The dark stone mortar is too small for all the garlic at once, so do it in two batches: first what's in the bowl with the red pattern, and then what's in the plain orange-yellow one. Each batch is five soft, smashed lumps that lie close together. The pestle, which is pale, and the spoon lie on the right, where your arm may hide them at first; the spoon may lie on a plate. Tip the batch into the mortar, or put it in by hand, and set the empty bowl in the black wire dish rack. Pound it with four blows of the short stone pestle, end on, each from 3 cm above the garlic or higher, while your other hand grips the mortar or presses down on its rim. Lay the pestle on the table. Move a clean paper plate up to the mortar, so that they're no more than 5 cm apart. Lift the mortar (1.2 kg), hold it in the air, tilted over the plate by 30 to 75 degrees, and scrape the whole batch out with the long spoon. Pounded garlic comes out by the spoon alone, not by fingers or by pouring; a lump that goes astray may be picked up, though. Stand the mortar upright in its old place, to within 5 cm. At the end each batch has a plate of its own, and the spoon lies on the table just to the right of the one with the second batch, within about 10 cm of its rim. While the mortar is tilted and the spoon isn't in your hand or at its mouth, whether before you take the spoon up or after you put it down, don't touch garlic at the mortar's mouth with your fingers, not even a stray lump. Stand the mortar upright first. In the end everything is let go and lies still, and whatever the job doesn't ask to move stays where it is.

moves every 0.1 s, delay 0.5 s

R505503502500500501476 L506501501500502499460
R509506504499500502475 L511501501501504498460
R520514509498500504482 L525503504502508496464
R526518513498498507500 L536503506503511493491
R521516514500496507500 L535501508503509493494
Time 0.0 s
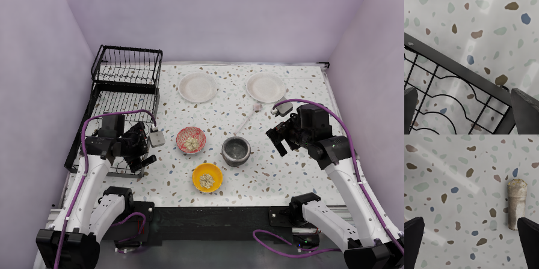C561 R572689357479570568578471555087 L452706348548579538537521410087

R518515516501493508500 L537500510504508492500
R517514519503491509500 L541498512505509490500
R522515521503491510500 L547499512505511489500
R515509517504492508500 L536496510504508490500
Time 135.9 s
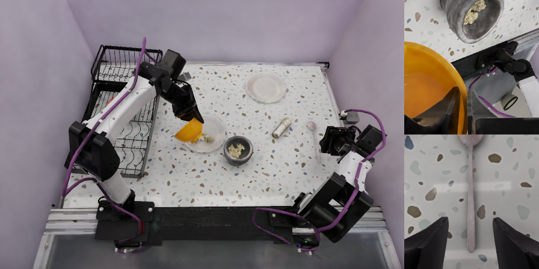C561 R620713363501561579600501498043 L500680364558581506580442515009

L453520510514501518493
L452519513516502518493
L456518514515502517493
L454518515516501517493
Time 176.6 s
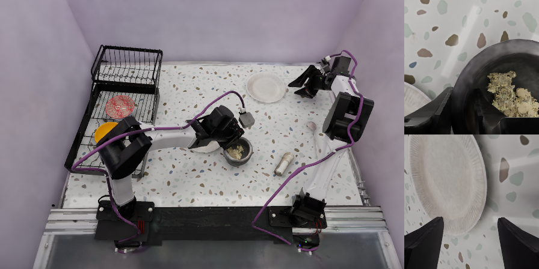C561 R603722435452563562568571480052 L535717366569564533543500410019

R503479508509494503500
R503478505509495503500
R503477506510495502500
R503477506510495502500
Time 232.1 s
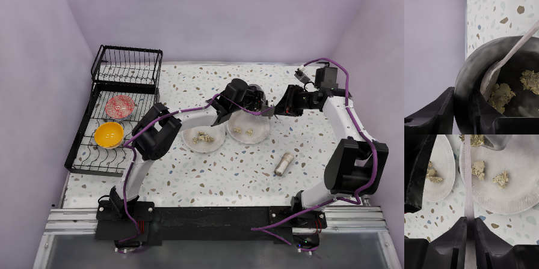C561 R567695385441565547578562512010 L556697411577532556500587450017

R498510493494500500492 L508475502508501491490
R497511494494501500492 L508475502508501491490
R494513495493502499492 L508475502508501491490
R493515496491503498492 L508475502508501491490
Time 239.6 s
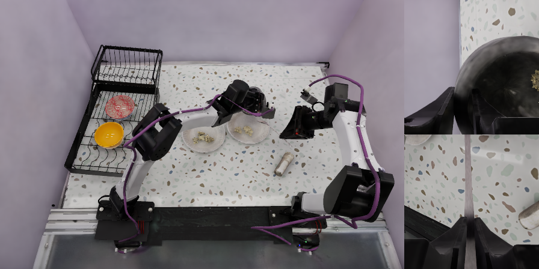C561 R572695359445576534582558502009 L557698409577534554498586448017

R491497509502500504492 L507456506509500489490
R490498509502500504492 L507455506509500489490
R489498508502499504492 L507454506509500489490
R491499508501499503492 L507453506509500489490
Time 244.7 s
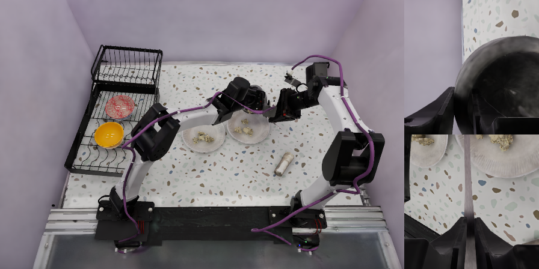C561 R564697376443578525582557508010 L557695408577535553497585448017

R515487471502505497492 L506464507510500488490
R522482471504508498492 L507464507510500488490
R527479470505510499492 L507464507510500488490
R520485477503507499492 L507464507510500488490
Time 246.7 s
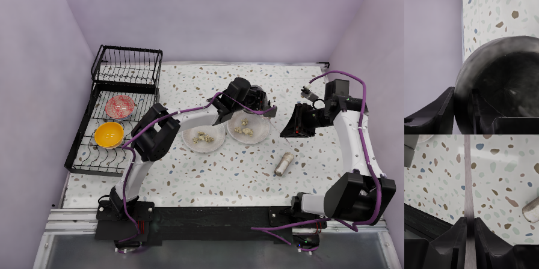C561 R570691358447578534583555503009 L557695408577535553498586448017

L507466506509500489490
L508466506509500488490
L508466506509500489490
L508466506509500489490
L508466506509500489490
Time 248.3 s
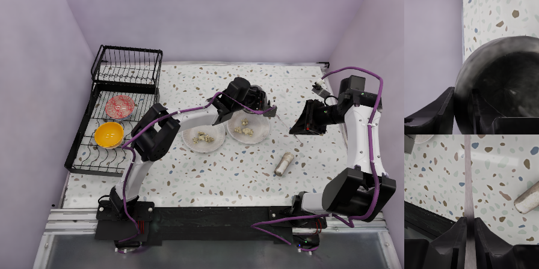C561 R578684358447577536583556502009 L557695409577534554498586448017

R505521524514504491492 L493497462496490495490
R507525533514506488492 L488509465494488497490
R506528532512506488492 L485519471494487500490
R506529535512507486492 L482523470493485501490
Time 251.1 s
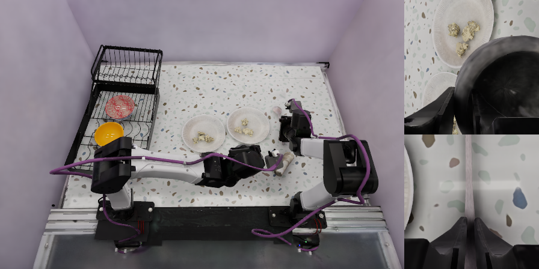C561 R587733386501565576600499499009 L540695346556548568533562429017

L485564513469498502490
L487561504475499504490
L490559499474499504490
L494555496475500503490
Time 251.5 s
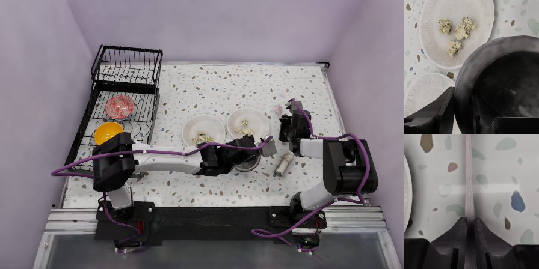C561 R587732387502563578600499498009 L539700354557553563539550423017

L496553496474500502490
L498550495477499502490
L498549496479498503490
L500548496479498503490
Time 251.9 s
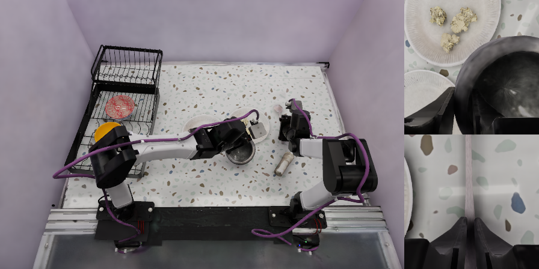C561 R587732387503562578600499497009 L534704363559560554542533416017

L502548496477499502490
L502549496476499502490
L502549496475498502490
L502548492478498503490
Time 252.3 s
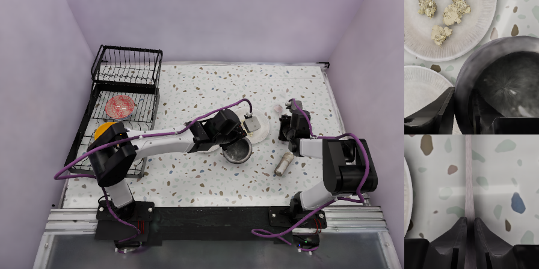C561 R587732387503562578600499497009 L532707364562565545542522412017

L503547488480499504490
L503546484481500504490
L504546483482500504490
L504546484482499505490
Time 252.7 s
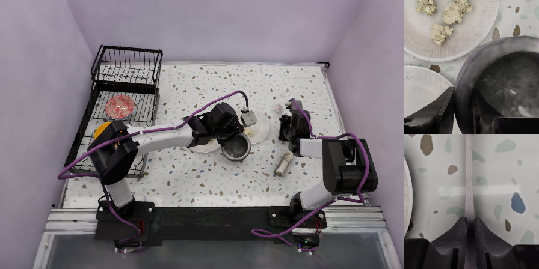C561 R587732387503562578600499497009 L531708367563566540542514411017

L503546485483499505490
L502544486484499505490
L499538487486499505490
L498529490490499504490
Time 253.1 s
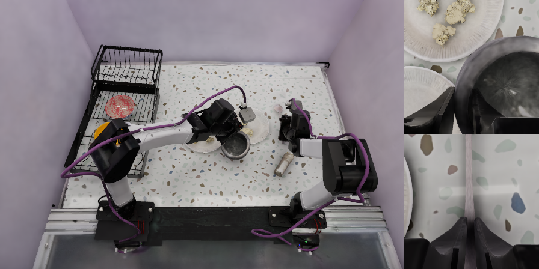C561 R587732387503562578600499497009 L531708369564566538543510410017

L496522492493499504490
L494521493495500505490
L493520494496500506490
L492519494497501506490
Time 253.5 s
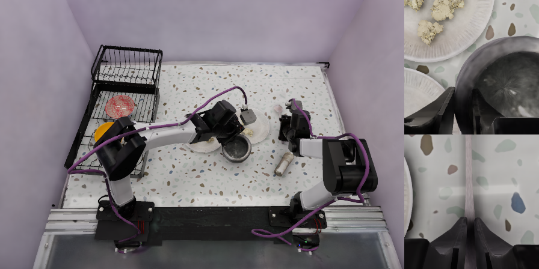C561 R587732387503562578600499497009 L533713367564570533543504410017

L491518494497501506490
L490518493498501506490
L490517493498501506490
L490517493498501506490
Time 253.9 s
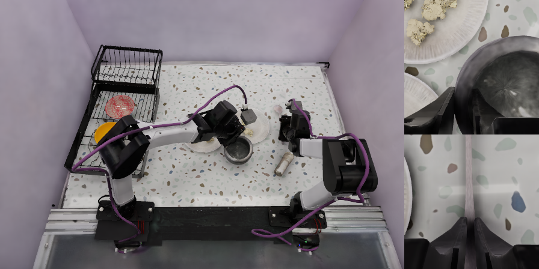C561 R587733387503563578600499497009 L534714366565570531544499410016

L489517494498500506490
L489517495498500506490
L489516495498500506490
L489516495498500506490
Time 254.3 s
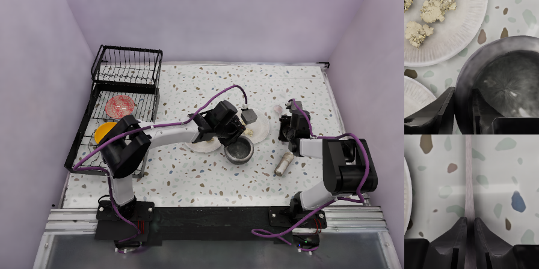C561 R587733387503563578600499497009 L535715367565569531544498410016

L489516495498500506490
L489515495498500506490
L489515494497500506490
L489514494497500507490
L489514494497500507490
L489514494497500507490
R500499501501500500535 L490514494497500507524
R500500500501500500535 L490514494497500506524
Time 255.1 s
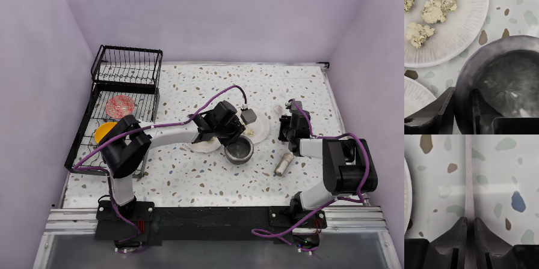C561 R587733387503563578600499497009 L535715367565569531545498411016

R500500500501500500531 L490513494497500506522
R500500500 L494504498499500503500
L494503499500500503500
L494503499500500503500
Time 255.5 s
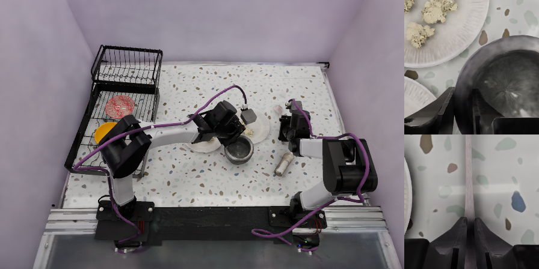C561 R587733387503563578600499497011 L535715367565569531545498411017

L494502499
R500497500 L495498500
R500493500 L495495500
R500482500 L495484500
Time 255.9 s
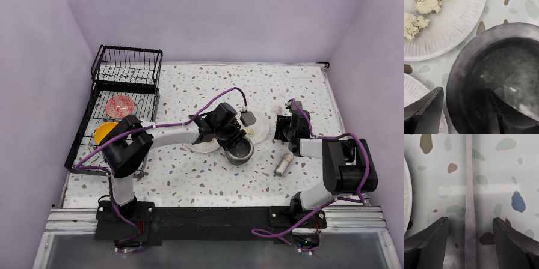C561 R587733387503563578600499497043 L534718366564571529544497410039

R500471500 L495473500
R503456501 L495459500
R506447504 L498444503
R512442503 L499428506504499496500
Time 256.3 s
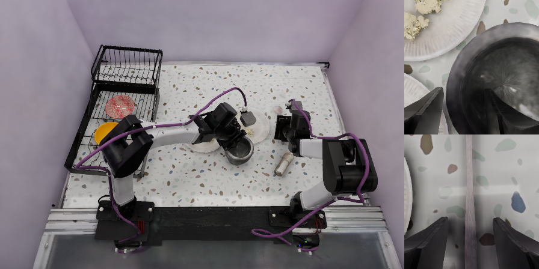C561 R587732387503562578600499497043 L534718366564571529544497410039

R516444498497500500500 L502415509506499493500
R516464493494500499500 L507422512508499490500
R521463491494499499500 L505415513509499488500
R525460490493498499500 L498412513508499488500
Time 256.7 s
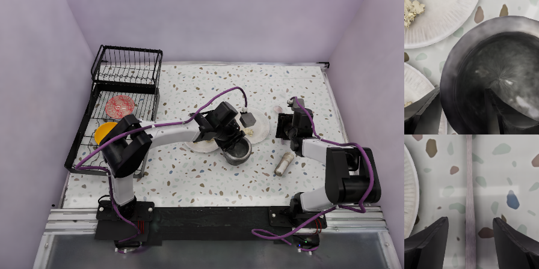C561 R587725387503561579600499497043 L531718363558577525544496410039

R522465492495499500500 L500422514508498488500
R513472495497498500500 L504432515509498487500
R500489492497497500500 L508449512508499487500
R498498492496497500500 L511458512508499488500
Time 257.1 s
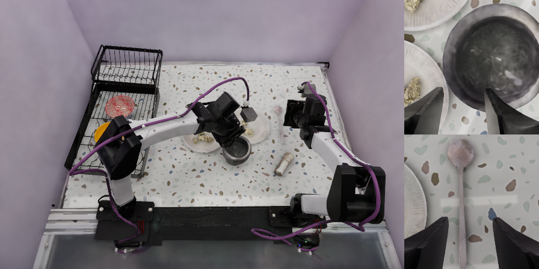C561 R591708389503558581600500496043 L528707362554581522543496410039

R499495495 L514459514508499487500
R501493497 L516457516509499486500
R500492499 L516459515509499486500
R500490501 L513467512508499488500
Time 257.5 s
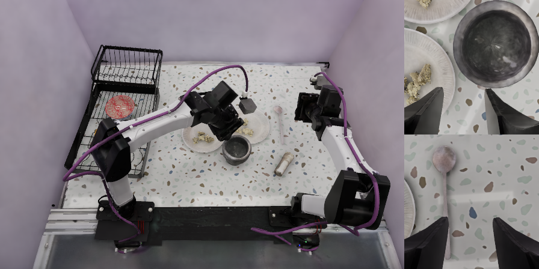C561 R597700389504560580600499495043 L524696362553582522543497410039

R501492502 L510478508505499491500
R501496501 L507490505503500495500
L505499503
L502504502
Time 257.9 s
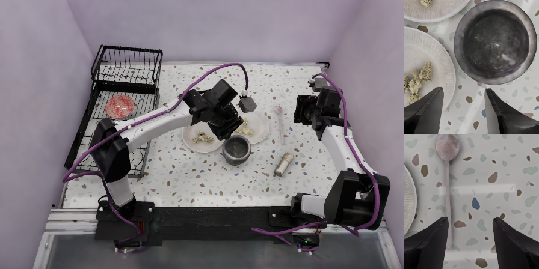C561 R596701387502563577600500497043 L525693363554580524543497410039

L501505500
L500506500
L499506500
L499506500
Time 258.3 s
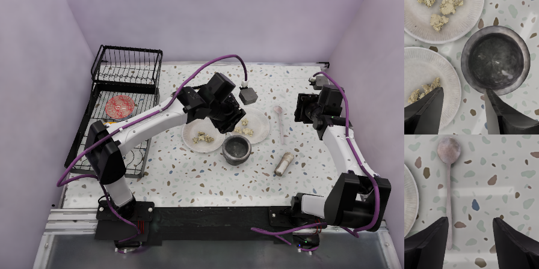C561 R596699387502562578600499498043 L527685365562573529543499410039

L499506500
L499506500
L500506499
L500506499
L499505499
L499504499
L499503499
L499503499
L499503499
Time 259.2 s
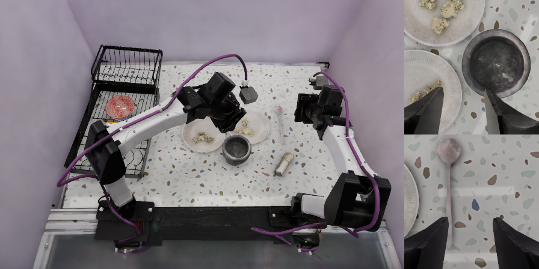C561 R596699387502562578600499498043 L528685365562573529543499410039

L499503499
L499503499
L499503499
L499503499
L499503499
L499502499
L499502499
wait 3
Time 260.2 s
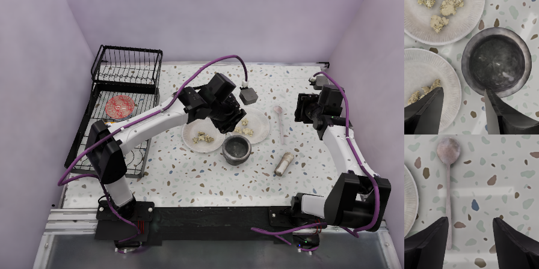C561 R596699387502562578600499498043 L528686365562573529543499410039

done
